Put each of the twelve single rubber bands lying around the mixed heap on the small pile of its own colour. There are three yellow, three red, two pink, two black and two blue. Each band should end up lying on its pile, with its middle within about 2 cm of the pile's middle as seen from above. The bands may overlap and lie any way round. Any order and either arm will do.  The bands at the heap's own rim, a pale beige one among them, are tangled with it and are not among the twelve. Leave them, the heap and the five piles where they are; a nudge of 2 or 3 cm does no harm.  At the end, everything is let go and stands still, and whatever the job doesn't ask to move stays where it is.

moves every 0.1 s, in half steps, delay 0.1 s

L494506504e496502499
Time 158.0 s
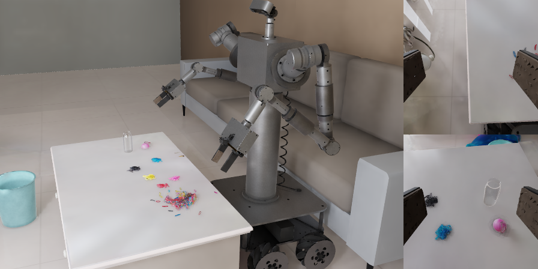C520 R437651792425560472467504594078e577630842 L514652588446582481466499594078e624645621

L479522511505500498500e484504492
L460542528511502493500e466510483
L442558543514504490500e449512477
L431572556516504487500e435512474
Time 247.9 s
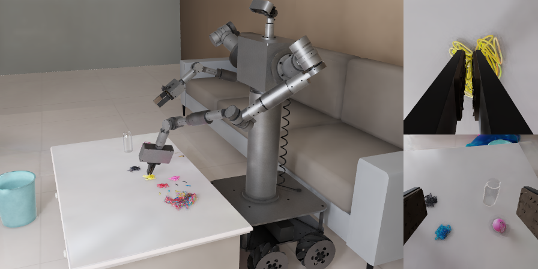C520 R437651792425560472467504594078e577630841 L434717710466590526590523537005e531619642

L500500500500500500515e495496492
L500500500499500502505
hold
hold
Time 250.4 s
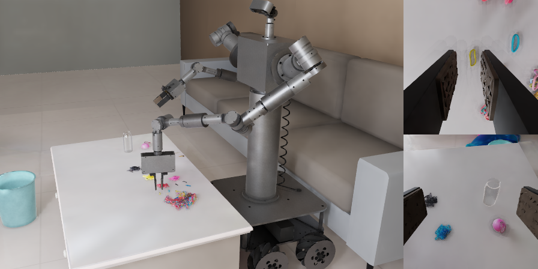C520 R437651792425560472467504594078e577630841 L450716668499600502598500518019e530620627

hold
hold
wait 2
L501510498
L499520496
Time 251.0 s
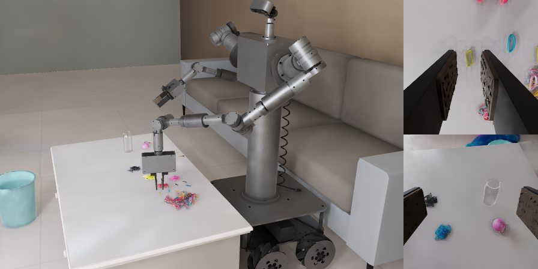C520 R437651792425560472467504594078e577630841 L451716668499600502599500517019e530621627

L501524496
L500522500498500499500
L500512500
L499508502
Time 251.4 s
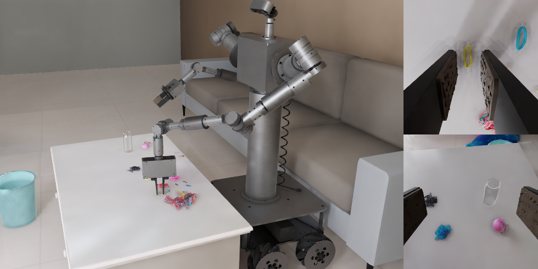C520 R437651792425560472467504594078e577630841 L451721667500600501598500518019e531621628

L499512502
L500512500
L500510500
L499502502
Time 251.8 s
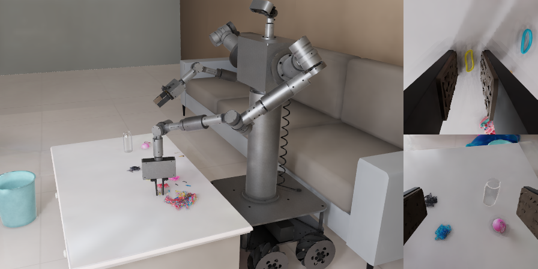C520 R437651792425560472467504594078e577630841 L451722667500600501598500518019e530620630

L500494500
L500494500500500500486
L502498501500500500486
L500500500
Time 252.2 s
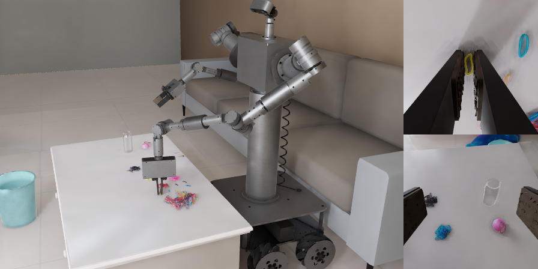C520 R437651792425560472467504594078e577630841 L451722668499600501599500517004e530621630

hold
hold
hold
L500490500
L500480500
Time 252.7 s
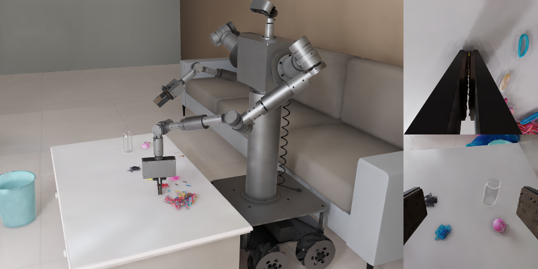C520 R437651792425560472467504594078e577630841 L451722668499600501599500517001e530621629

L500476500
L500476500500500500505
L501476498500500500505
L501476498
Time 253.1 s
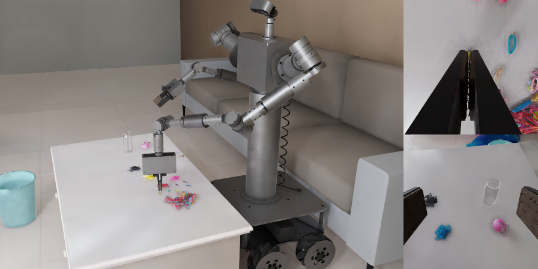C520 R437651792425560472467504594078e577630841 L451717669500600501599500516000e530621627

L499486497
L498498499
hold
hold
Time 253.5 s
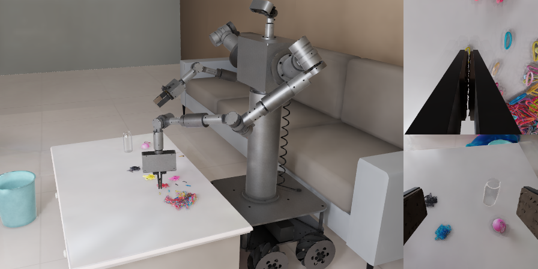C520 R437651792425560472467504594078e577630841 L451715668500600501599500517000e530621626

hold
hold
L500500500500500500520
L500500500500500500520
L500500500500500500506
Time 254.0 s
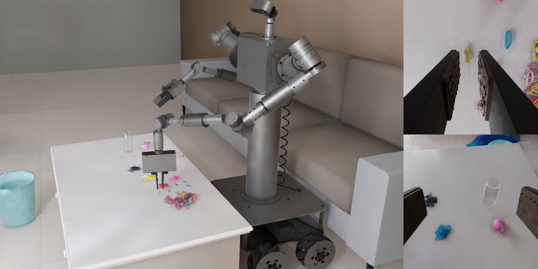C520 R437651792425560472467504594078e577630841 L451715668500600501599500517018e530621626

hold
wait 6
L497508501
L497514503
L497510503
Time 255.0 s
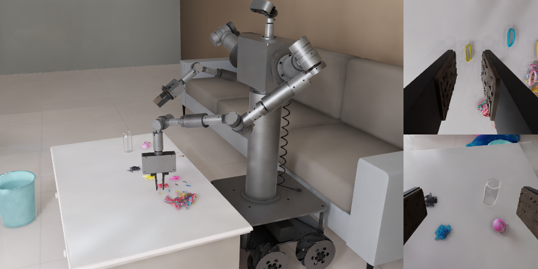C520 R437651792425560472467504594078e577630841 L451716667500600501598500518021e530621626

L497510503
L497512501
L499510502
L499510502
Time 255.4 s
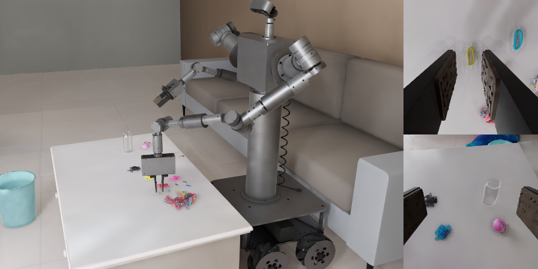C520 R437651792425560472467504594078e577630841 L451718667500600501598500518021e530620628

L499512502
L499512502
L499508502502500501500
L499506502
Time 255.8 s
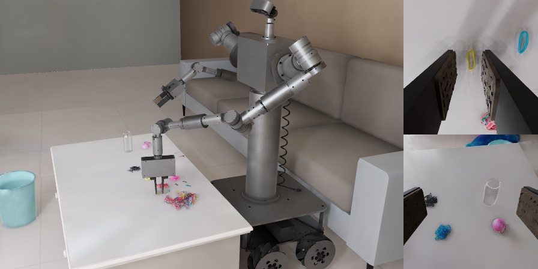C520 R437651792425560472467504594078e577630841 L450721667500600501598500518021e530620630

L500508500
L500508500
L500506500
L502504501
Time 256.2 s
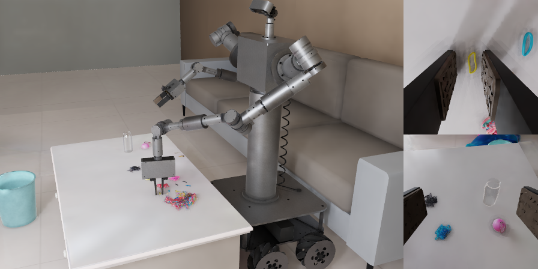C520 R437651792425560472467504594078e577630841 L450722667500600502598500518021e530620630

L504504499
L504504499
L503504499
L503504499
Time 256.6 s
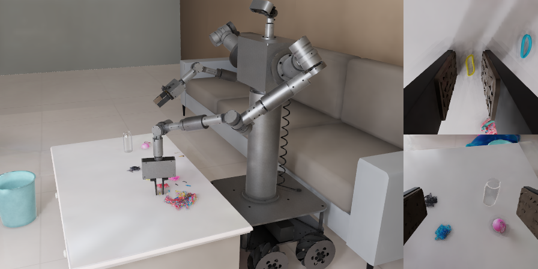C520 R437651792425560472467504594078e577630841 L451722668499600502599500517021e530621630

L503504499
L504504499
L504504499
L503504499
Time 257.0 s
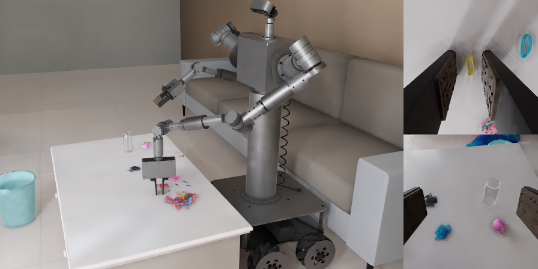C520 R437651792425560472467504594078e577630841 L451722668499600502599501517021e530621630

L503504497
L505506498
L507506498e496496492
L505506498e496496492
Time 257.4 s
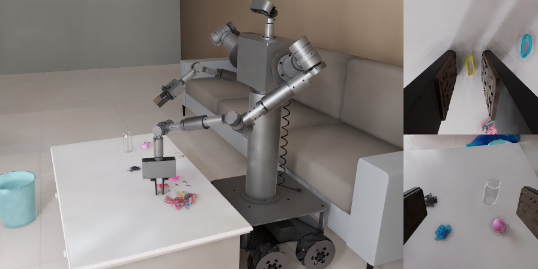C520 R437651792425560472467504594078e577630841 L451722668498600502599501517021e531621629

L504506495
L504506499
L504506499
L503506499
L503506497
L505506498
L504506499
L504506499
L504506499
L503506497
L503506499
L504506499
L505506498
L503506499
L497496501
L490488503
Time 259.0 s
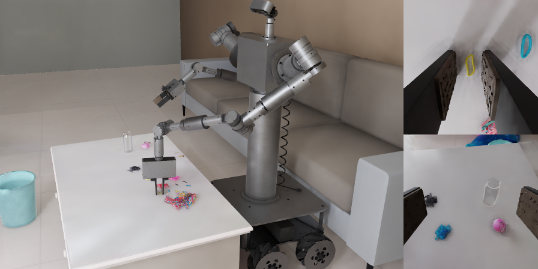C520 R437651792425560472467504594078e577630841 L451722668498600502599501517021e530620628

L494492500501500498484
L496498499500500500484
hold
hold
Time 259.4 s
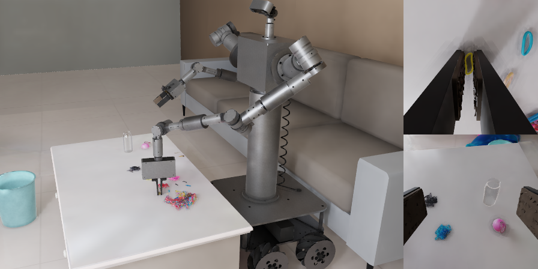C520 R437651792425560472467504594078e577630841 L451722667500600502598500517006e529620629

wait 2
L500490500
L500480500
L500476500
L501476498
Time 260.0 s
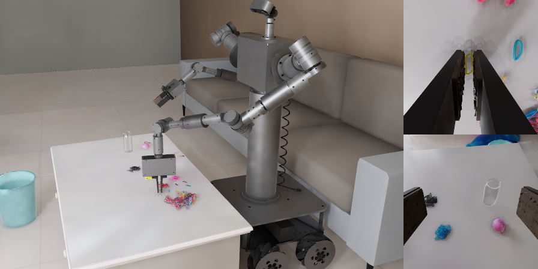C520 R437651792425560472467504594078e577630841 L451719669499600502599500517006e529620628

L501478498
L499478497
L500486500
hold
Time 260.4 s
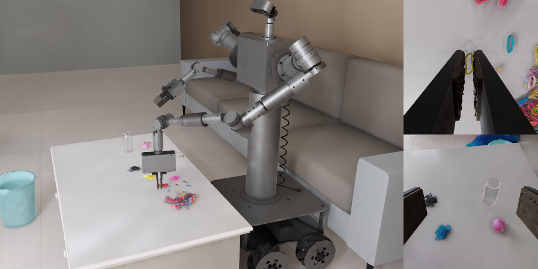C520 R437651792425560472467504594078e577630841 L451715669499600502599500517006e529620625

hold
hold
L491504518503498503500e497498508
L469506563509494516500e496494524
L447506617516490527500e496492541
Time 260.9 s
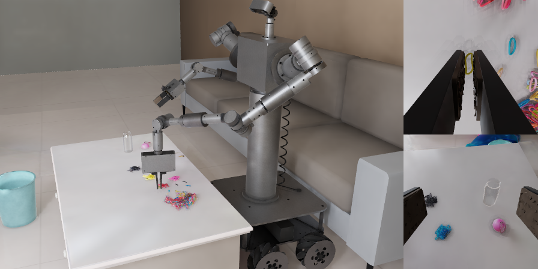C520 R437651792425560472467504594078e577630841 L449716671497600504598503519006e529619626

L437498656524488532500e494488557
L440488665528488534500e496488558
L456482644526492527500e497490548
L477484594517496517500e498492533
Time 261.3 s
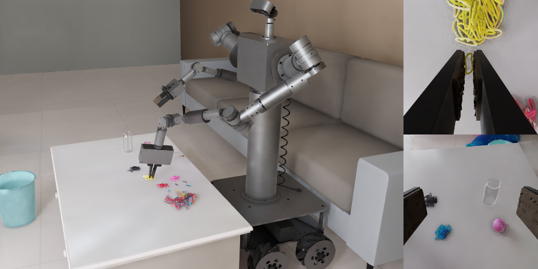C520 R437651792425560472467504594078e577630841 L437715702473594520593520530006e528618635

L491492537506498506500e499496515
L498500506
hold
hold
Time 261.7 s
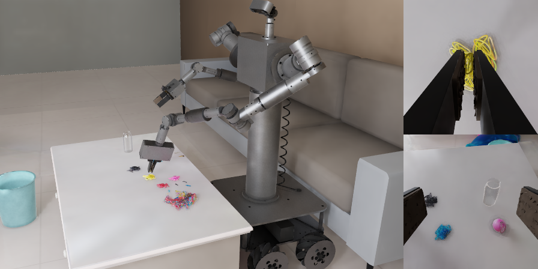C520 R437651792425560472467504594078e577630841 L435713710468592524592523533006e528617639

hold
L498504499
L498508499
L496510499
L498506499
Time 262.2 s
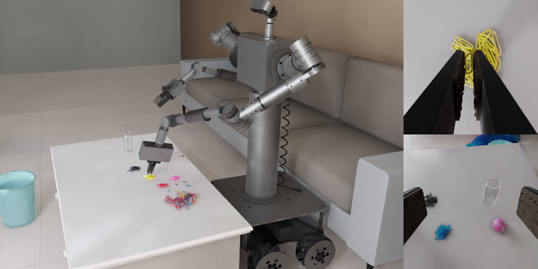C520 R437651792425560472467504594078e577630841 L434715709468592524592523533006e528617640

L500506500
L500508500
L500508500
L499506502
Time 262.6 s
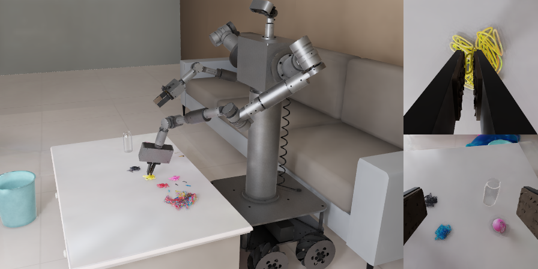C520 R437651792425560472467504594078e577630841 L434716709468592524592523533006e528617641

L499504502
L499502502e492492497
L500502500500500500515e493492495
L501500498500500500515
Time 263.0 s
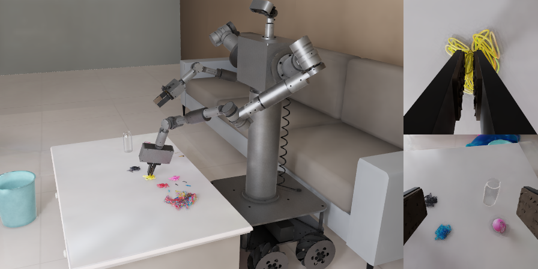C520 R437651792425560472467504594078e577630841 L435717710469592524592523532010e528616642

L500500500500500500506
hold
hold
hold
